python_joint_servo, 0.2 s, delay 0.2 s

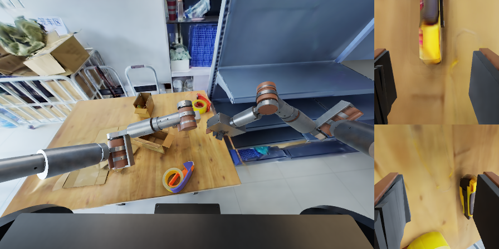R joints -37 60 43 -118 57 90 -97, 510 -123 148, 27 45 -85, 0 88 47, 35. L joints -133 -106 155 -80 -9 106 -91, 602 11 93, 41 1 -91, 19 -98 8, 38. Torso joints 497. Base. Head 0 52. Camera 156 -3 652, 63 1 -78, 0 -100 0
right.servo_j([-0.653, 1.046, 0.747, -2.064, 0.993, 1.577, -1.697])
right.gripper.move(0.035)
left.servo_j([-2.315, -1.855, 2.697, -1.398, -0.151, 1.851, -1.587])
left.gripper.move(0.038)
torso.move(0.497)
base.move(0.000, 0.000, 0.000)
head.move(0.000, 0.908)

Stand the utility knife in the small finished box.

right.gripper.move(0.033)
left.servo_j([-2.290, -1.866, 2.685, -1.398, -0.112, 1.851, -1.569])
